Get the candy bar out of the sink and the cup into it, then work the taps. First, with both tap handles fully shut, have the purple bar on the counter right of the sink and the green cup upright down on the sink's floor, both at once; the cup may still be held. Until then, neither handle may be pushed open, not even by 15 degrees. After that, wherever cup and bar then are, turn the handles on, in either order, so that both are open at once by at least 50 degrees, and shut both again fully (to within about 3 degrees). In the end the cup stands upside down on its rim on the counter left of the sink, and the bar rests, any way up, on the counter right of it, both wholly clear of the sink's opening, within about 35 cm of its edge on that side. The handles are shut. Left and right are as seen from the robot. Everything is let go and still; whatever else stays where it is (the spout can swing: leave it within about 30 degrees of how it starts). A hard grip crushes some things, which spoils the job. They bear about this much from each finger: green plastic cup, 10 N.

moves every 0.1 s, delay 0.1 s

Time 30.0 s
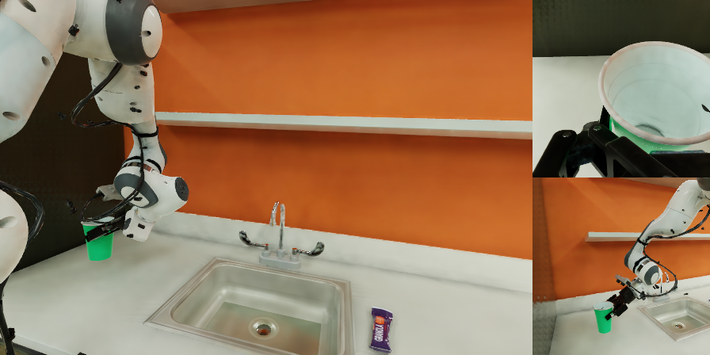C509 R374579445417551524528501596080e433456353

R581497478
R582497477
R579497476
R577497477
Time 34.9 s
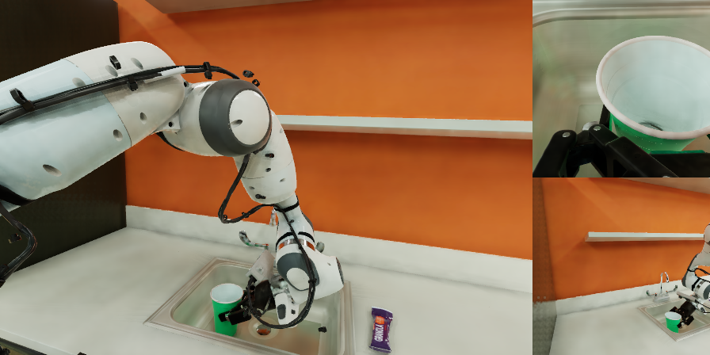C509 R476620420417550524528499596080e477490354

R496461497
R496447496
R496432496
R496422494
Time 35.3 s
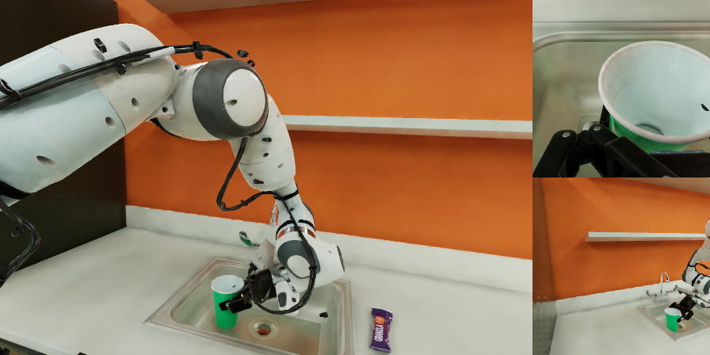C509 R476610421417550525528498596080e475483352

R490421494
R483424493497499501500
R474443493497499501500
R467461494496499501500
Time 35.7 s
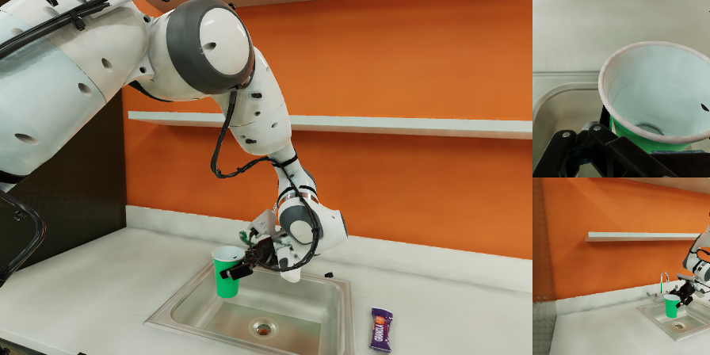C509 R475585423417550526528497596080e469469346

R472480493496499501500
R481492493497500501500
R491499495
R497502496
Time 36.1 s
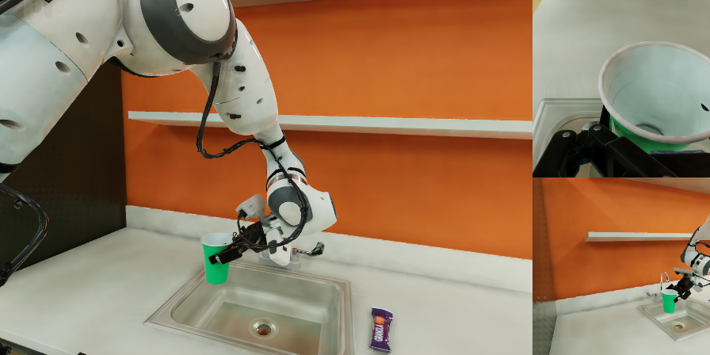C509 R468580422417550524527498596080e464463344

R500502498
R501502499
hold
hold
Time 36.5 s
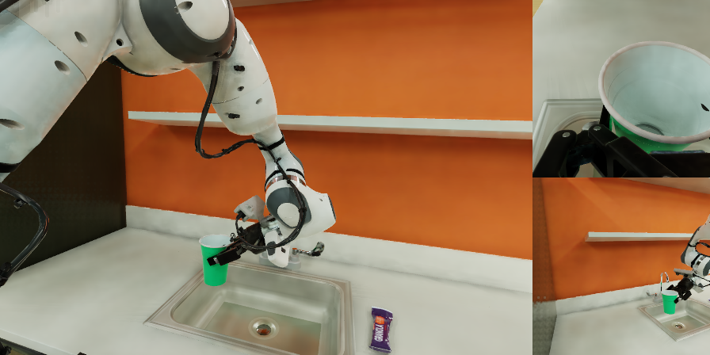C509 R468581421417550524527499596080e464462344

hold
hold
hold
hold
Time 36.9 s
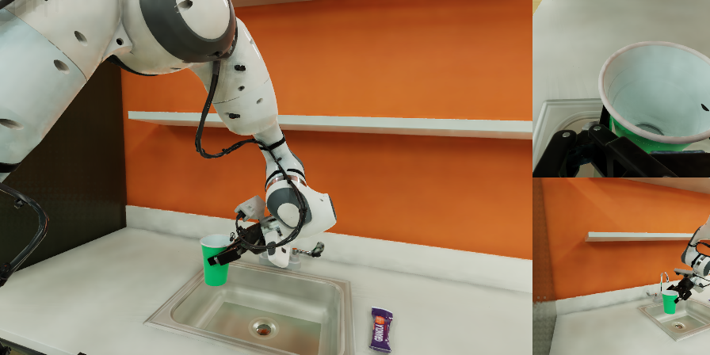C509 R468581421417550525528500596080e464462344

hold
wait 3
R484501502498499493500
R468502506496499487500
R443502510493499478500
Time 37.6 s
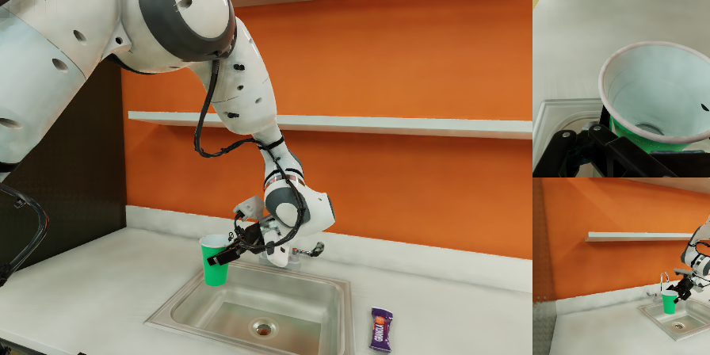C509 R467581422418552525529500596080e462461343

R424500512490499471500
R414498511489498466500
R412497507489498463500
R426501502489498462500
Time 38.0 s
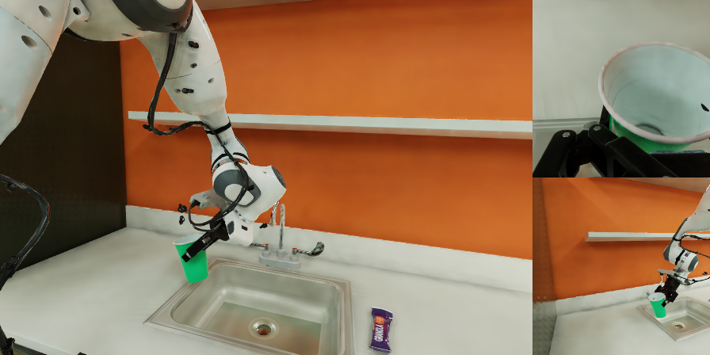C509 R443584429439578517529501596080e444451341

R439506500489499462500
R457512500490499462500
R469517502490499462500
R477521504490499463500
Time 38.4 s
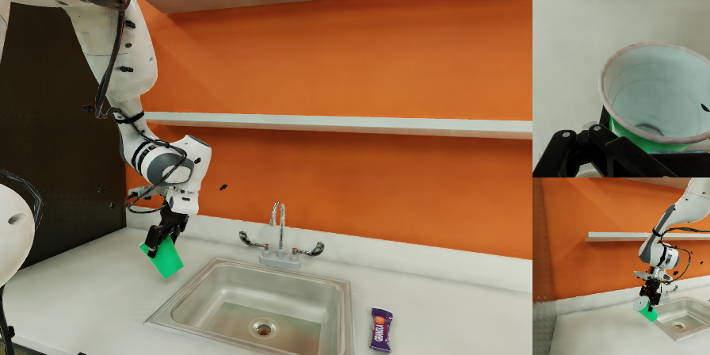C509 R426585430470595508528501596080e429445338

R481523507489500463500
R483526510489500462500
R483527515489500462500
R490528516489500467500
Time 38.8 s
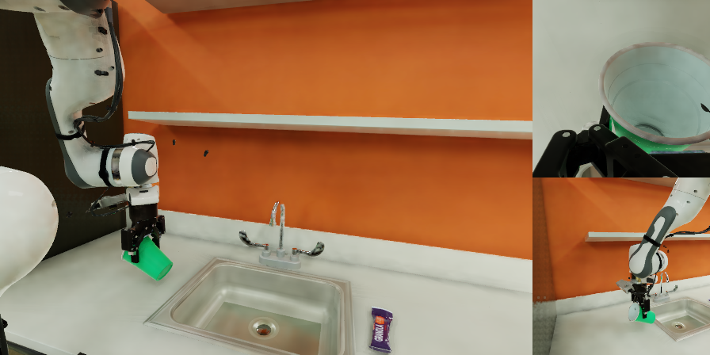C509 R416589428507600499528499596080e419447341

R496528518491500472500
R505528518493500480500
R512527516495499485500
R514519513496499490500
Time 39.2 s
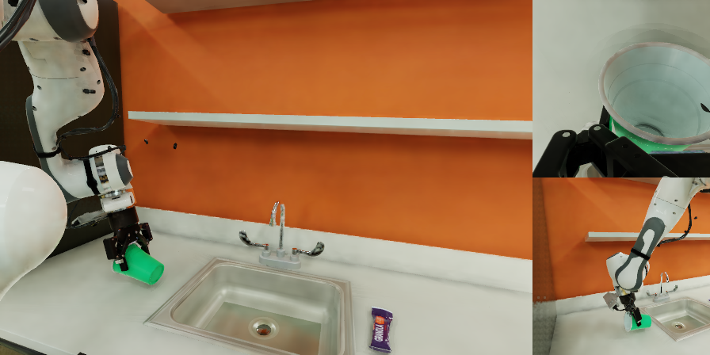C509 R411596430529595492529500596080e409453349

R514512511497499492500
R512505509497498494507
R510501508498498494507
R509500507497498494505
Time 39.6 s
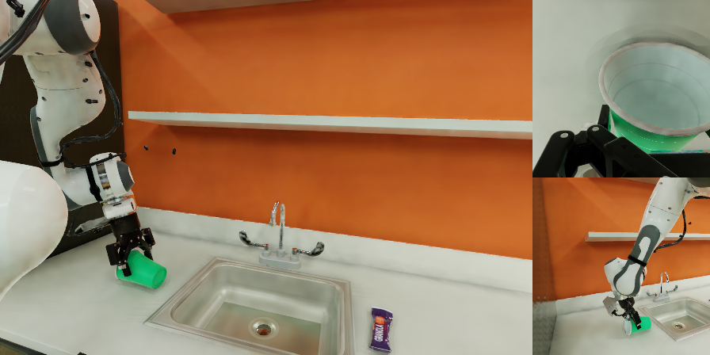C509 R412600431531595491530499596085e407457352

R508501506497498494500
R506502506498498496500
R504503505499498497500
R503503502
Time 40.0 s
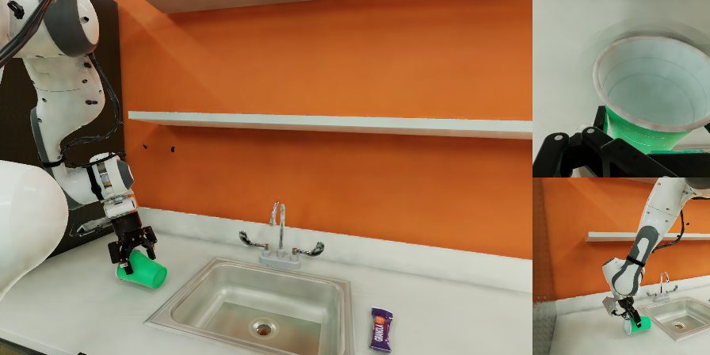C509 R414600432535593490528500596088e406458353

R502502501
R500500500
hold
R500498499
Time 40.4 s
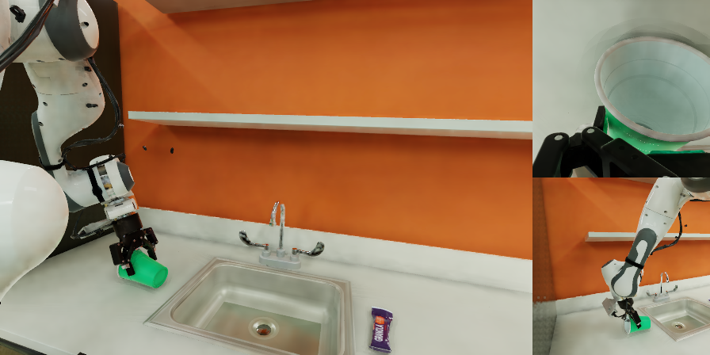C509 R414601433537592490528500596088e405459354

R500498498
R500498498
R500498498
R500498498
R500498498
R500498498
R500488498500500503500
R500478498501501505500
R502477496505501517500
R504480492508502528500
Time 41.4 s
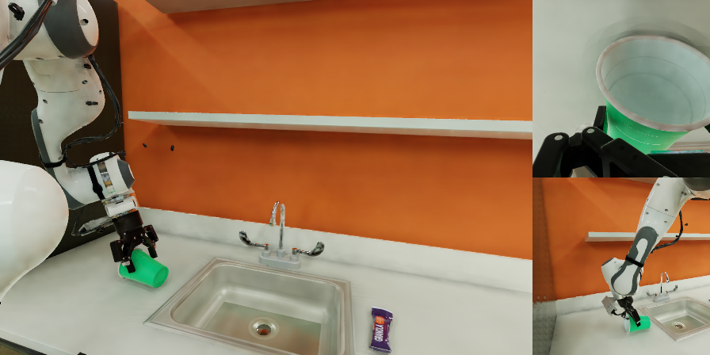C509 R414598434535593491528499596088e407457353

R506485489512503538500
R509487488515503542500
R509487488517504543500
R508488489516504539500
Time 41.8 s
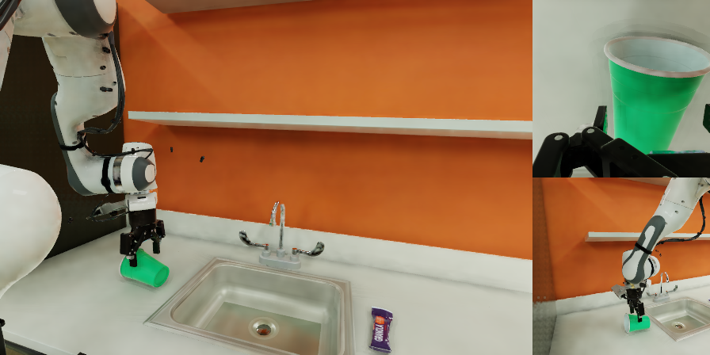C509 R415594433499600499531502595088e419451347

R506490492514503529500
R506490495515503529500
R505490496516504531500
R506491496516504534500
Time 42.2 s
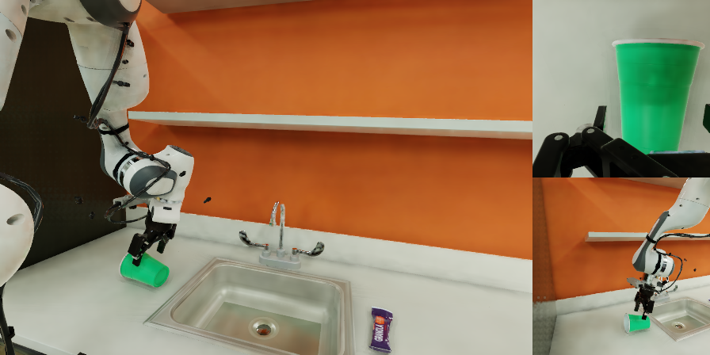C509 R417591431464593512534501594088e431448342

R509492496515504536500
R509504500511503526500
R505517503507503516500
R499519507504502508479
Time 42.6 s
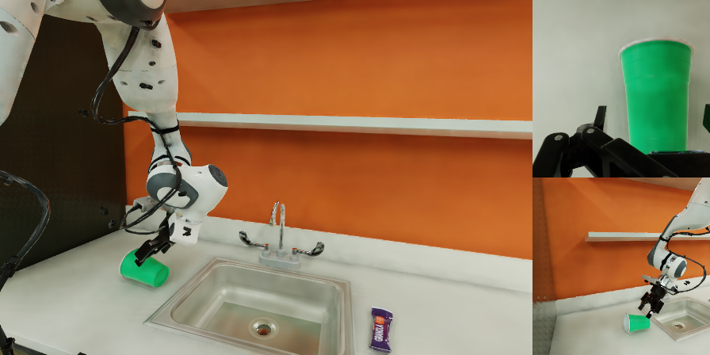C509 R420589427438575524536500593088e440449340

R493515510502502505479
R495508511502502503483
R499504510502503502492
R502503509501503502500
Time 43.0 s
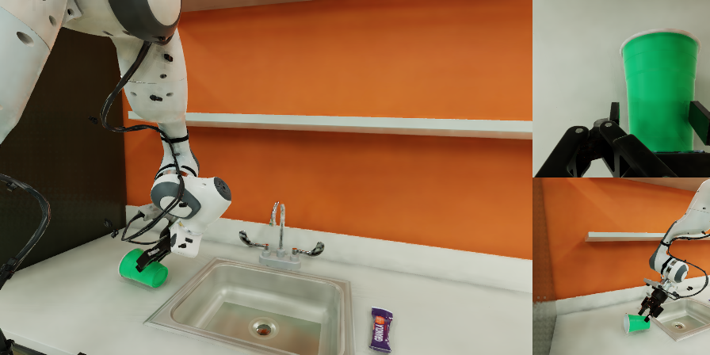C509 R418593427435572524535501594067e444451343

R503503507501503501500
R503504506
R503504504
R502504502
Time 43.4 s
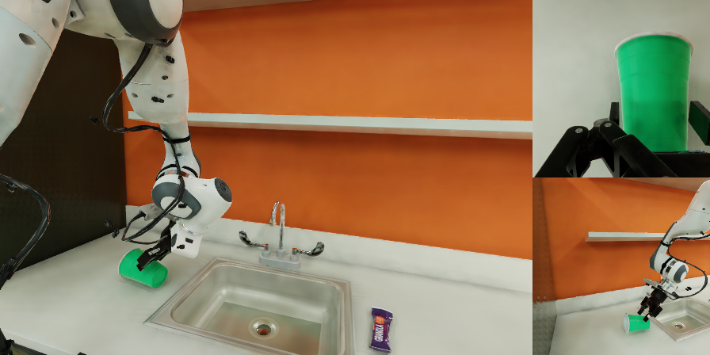C509 R419593429434571526537500593067e445452344

R502503501
hold
hold
hold
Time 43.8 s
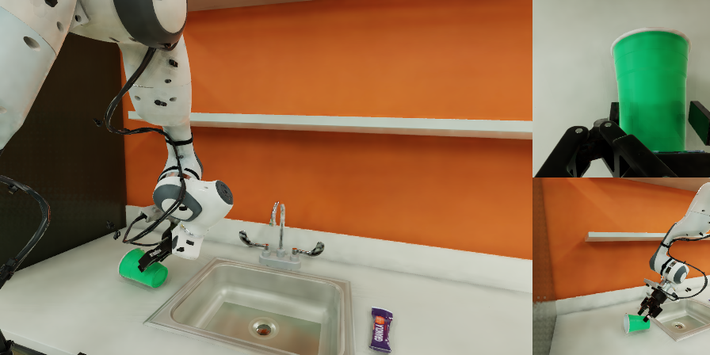C509 R419594429434570527538500593067e445453344

hold
hold
hold
R498504500500502500500
R496510501500505500500
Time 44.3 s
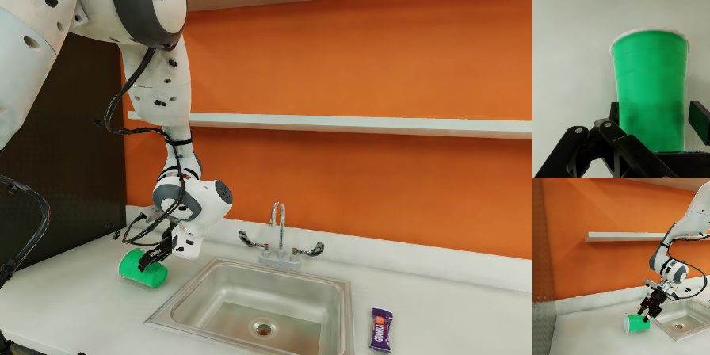C509 R419594430435571527538500592067e446453345

R496514500500504500500
R496517498
R497518496
R498517497
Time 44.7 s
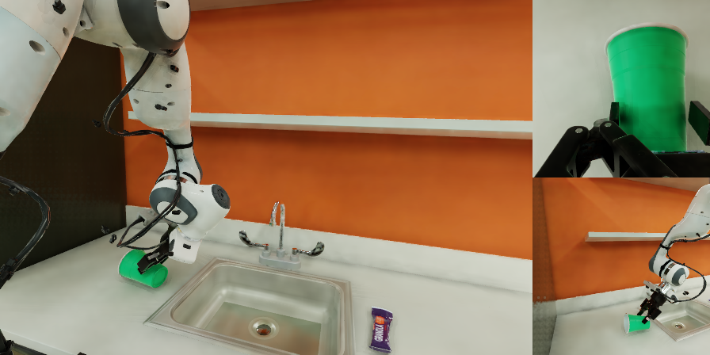C509 R419596430436571530542500591067e446454346

R499512499
R499509500
R499508499
R499508499
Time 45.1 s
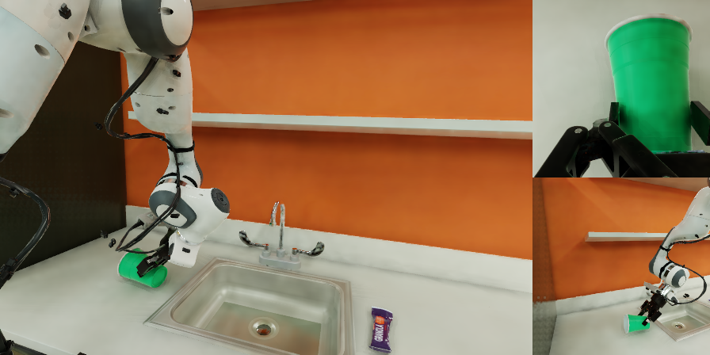C509 R418598430435570530542500591068e447455347

R499508499
R499508499
R499508499
R499507499
R499507499
R499507499
R499507499
R499507499
R499507499
R499493498
R499480498
R499469499498498493500
R499459498496497486500
R499457497493495475500
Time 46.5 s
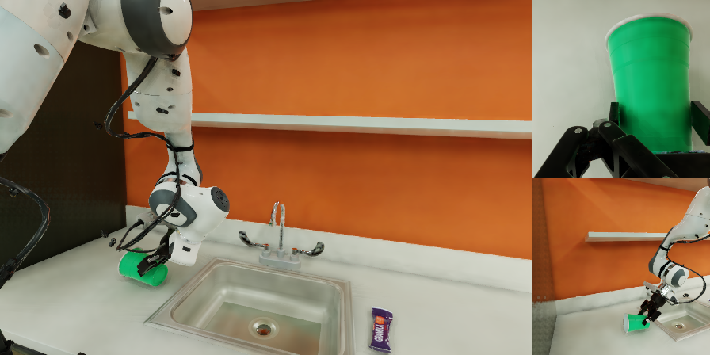C509 R419597431437572529541499591068e445454346

R497458494492494466500
R496461490491494461500
R497465488491494461500
R501472487494497471500
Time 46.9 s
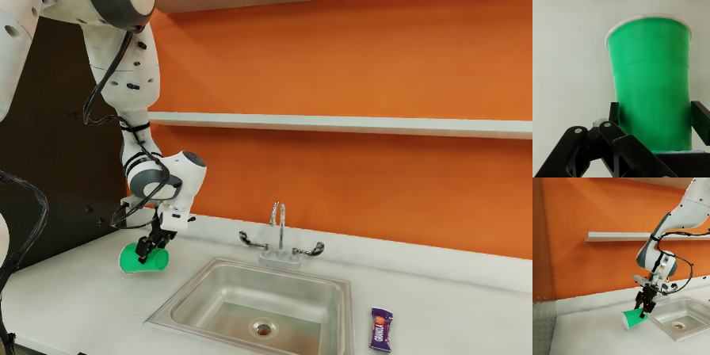C509 R417589433461590519531493595068e434448341

R506475487494498471500
R511479487494498472500
R512481488495499475500
R508481488495500478500
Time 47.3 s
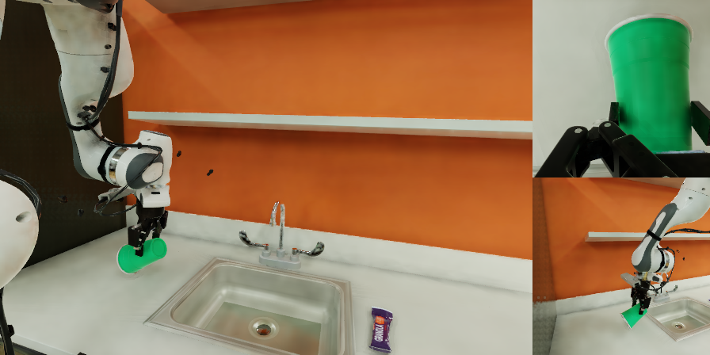C509 R416584433488598514522489597068e426444337

R508481488495500480500
R511482489495501485500
R512483491497502490500
R513485493497503494500
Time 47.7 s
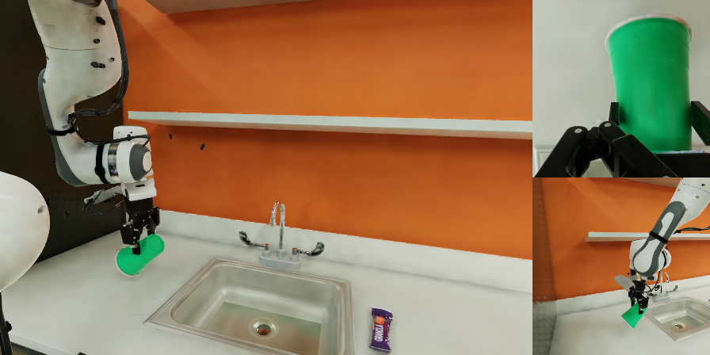C509 R415583432503599511517488598068e423444335

R514487492498504495500
R513488492498504495500
R511488492498503496500
R508489493498502497500
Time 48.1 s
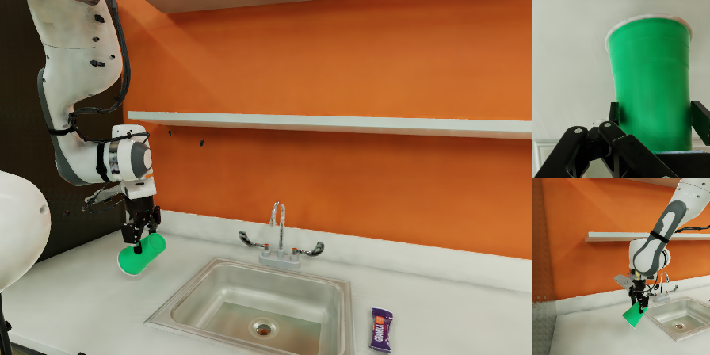C509 R417582432506599511518489598068e422443335

R505491494499502498500
R503495496
R501500497
R499503497
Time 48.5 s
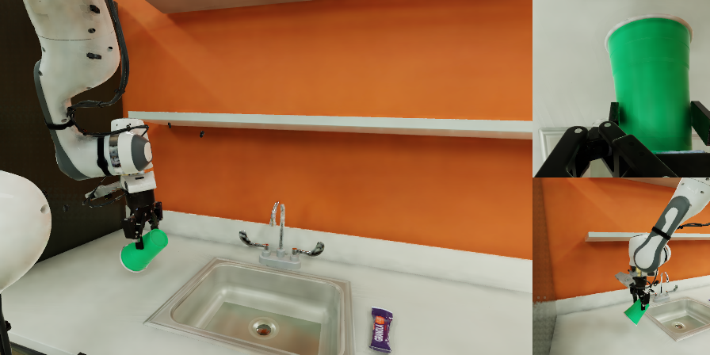C509 R418578431509599510520489597068e422442332

R499504497
R499504498
R500503500
hold
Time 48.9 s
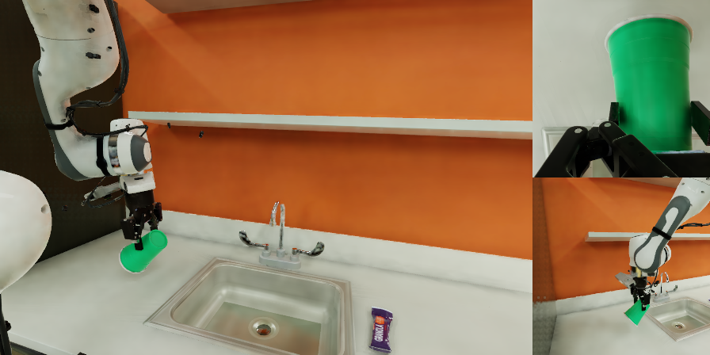C509 R418579430509599509520490597068e422442332

R500501502
R499501502
R499501502
R499501502
R499502502499498493500
R499503502497497485500
R498504502495495475500
R497505504493495468500
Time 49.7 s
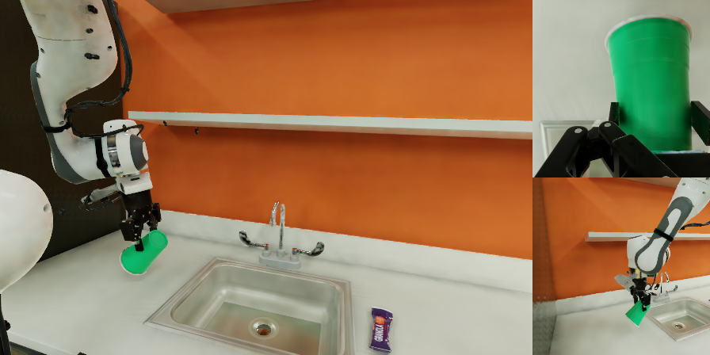C509 R419579429517598509516489598068e421443333

R498504507492495464500
R499505510492495462500
R500505512492495461500
R501506513493494461500
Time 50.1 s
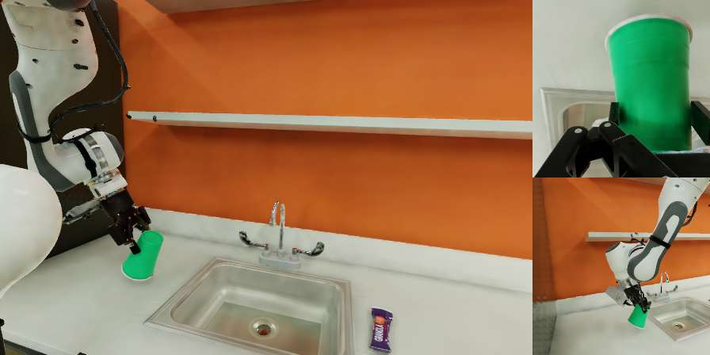C509 R418580427550586504505492600068e414446338

R500508514494495465500
R500511513494496470500
R501514512496498479500
R502516511497500487500
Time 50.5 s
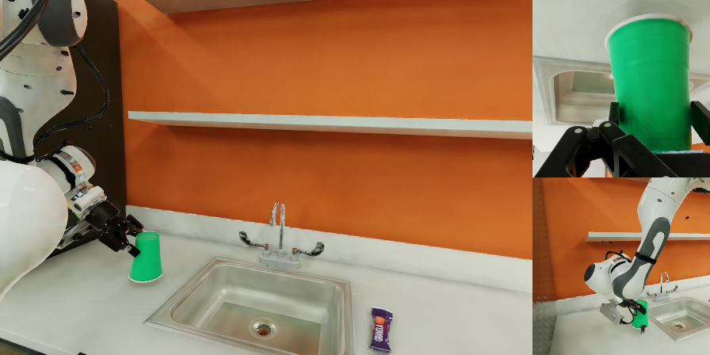C509 R417582428576565505497497600068e404454348

R503516509498501493500
R504514507498501496500
R503508506499501497500
R501503505
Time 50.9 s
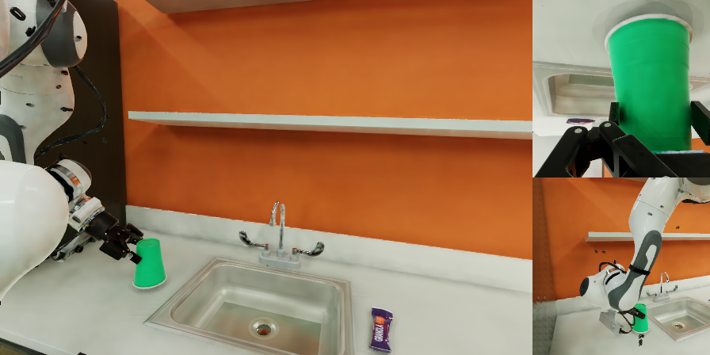C509 R418588430580559504496498600068e400460353

R499501504499501498520
R499499503499501498520
R499499503499501498517
R499499502499501499508
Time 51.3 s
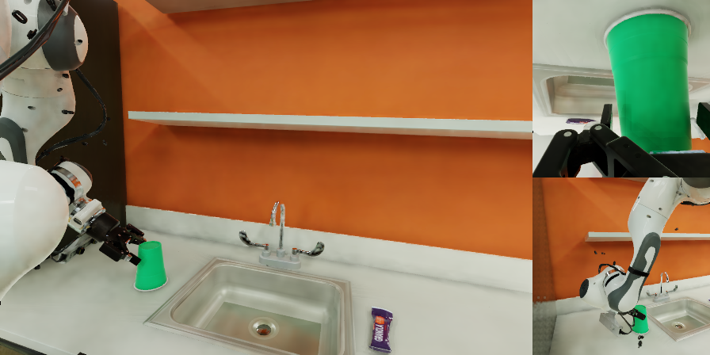C509 R418588431581559504496498600087e400461354

hold
hold
hold
R499501498
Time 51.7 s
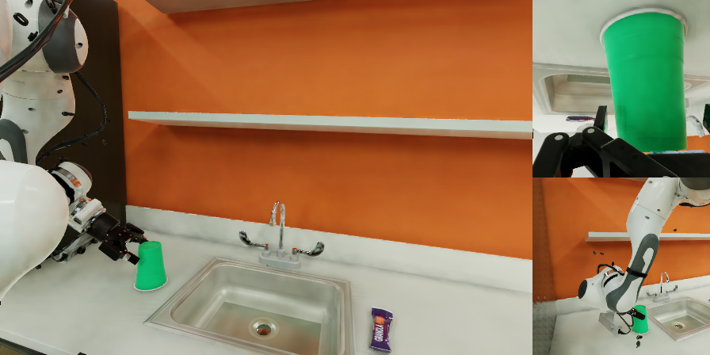C509 R418588431581558504497498600088e400462355

R499500498
R499500498
R499500498
R499500498
R499500498
hold
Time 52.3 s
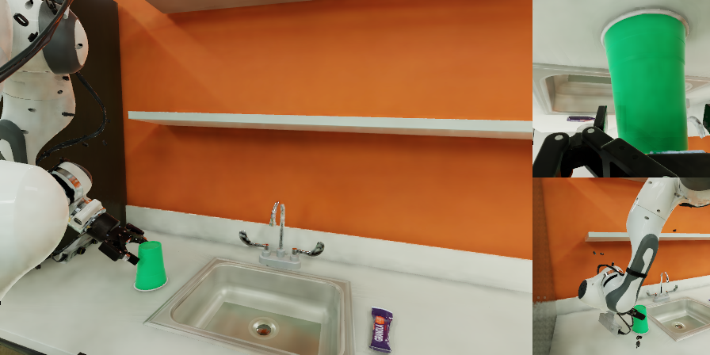C509 R418588431581558504497498600088e399462355

hold
hold
hold
R500483500
R501467500
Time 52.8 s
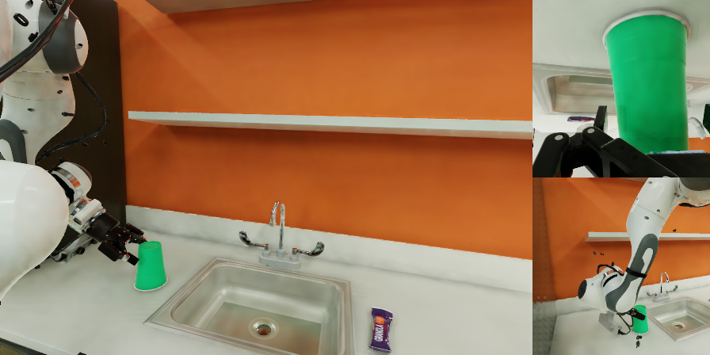C509 R418588431581558503497499600088e400461354

R508452505500499501500
R515444510500499503500
R536458523499498507500
R555476533499497510500
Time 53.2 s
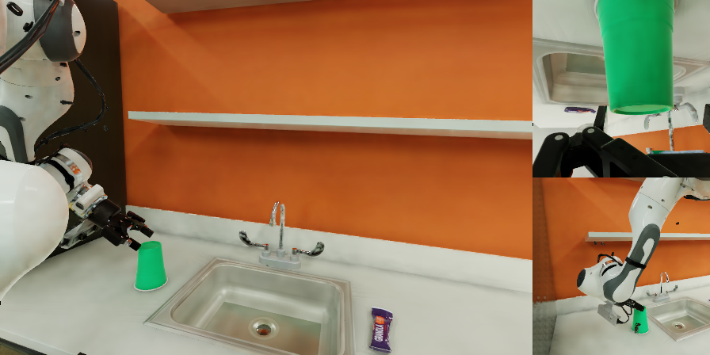C509 R420574435581559504496500600088e403457351

R570496542499496512500
R575508549499495513500
R574515553500494512468
R570517557500493511468
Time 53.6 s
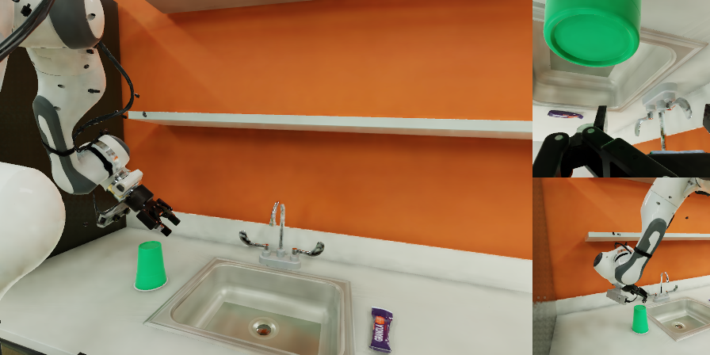C509 R438572445573568503495501600086e411455351

R567523559500493510471
R566528560500494509481
R563532557500495508490
R560533555500496507500
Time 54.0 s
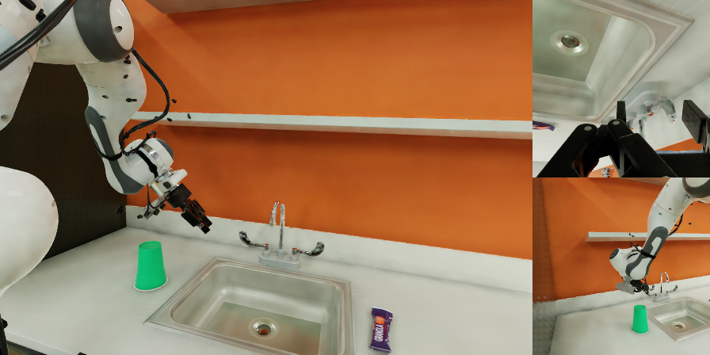C509 R460576460566575506490502599056e421459357

R552533543501496505500
R546532533501497504500
R540531522502497503500
R537529515502498502500
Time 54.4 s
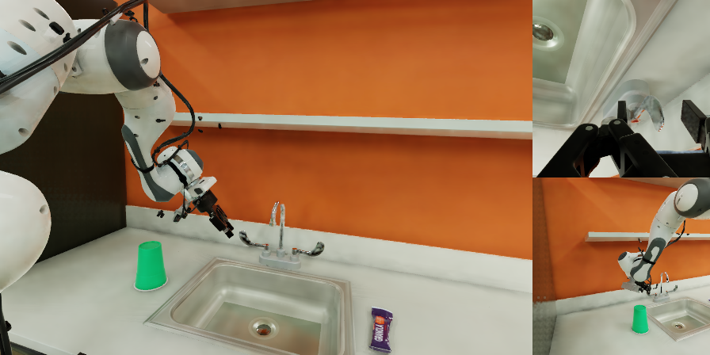C509 R476584469562578506488502599055e428469365

R529523512
R522518510
R511511500502496501500
R504507490501493502500
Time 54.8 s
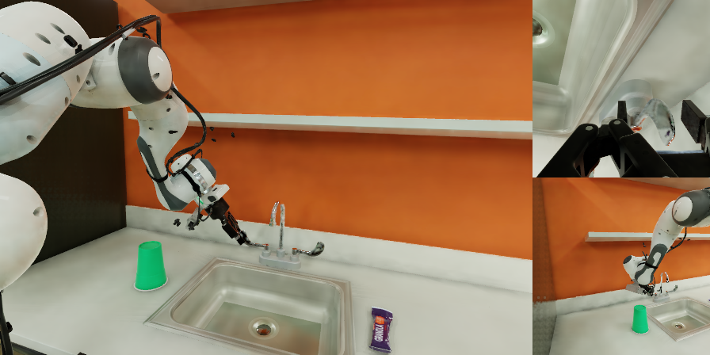C509 R485589471561579506488502599055e431473368

R504504476501490503500
R507502463501487503500
R514499455501486503500
R517496450500486504500
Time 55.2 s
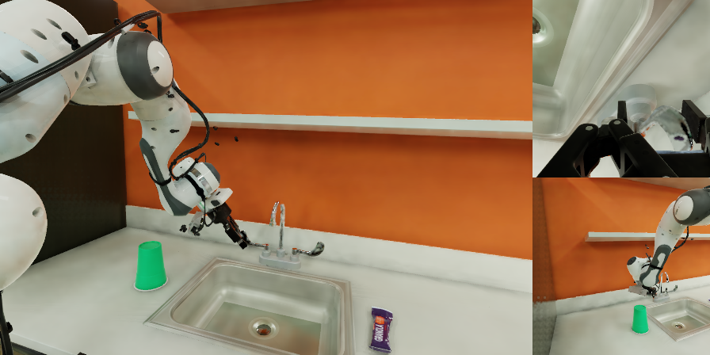C509 R488592467559580512478501598055e433470365

R521495451500487505500
R523496453499487505500
R523497460499489504500
R519499467499491503500
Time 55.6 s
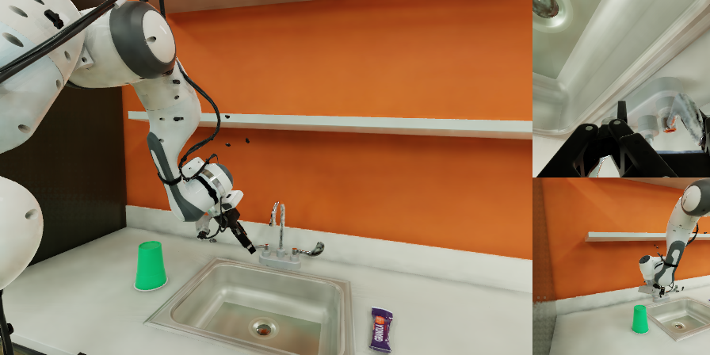C509 R496591457555582518468501595055e437464360

R510499476500494502500
R502500483500496502500
R497500488500497502500
R496500489500497502500
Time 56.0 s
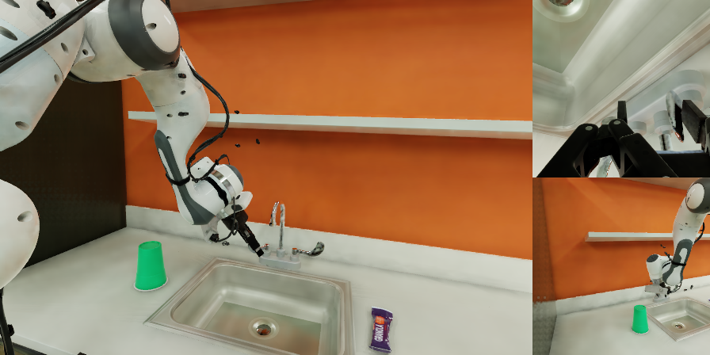C509 R499591453553582519465501594055e439463358

R496500489500497502500
R496500489
R496500490
R498500492
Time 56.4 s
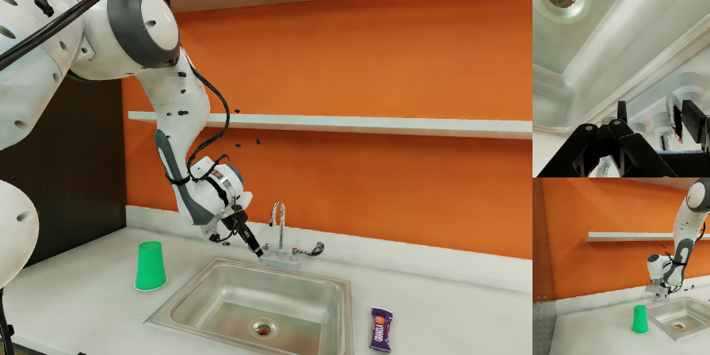C509 R498591452552583520463500593055e439462357

R499501494
R500501497
hold
R501500502
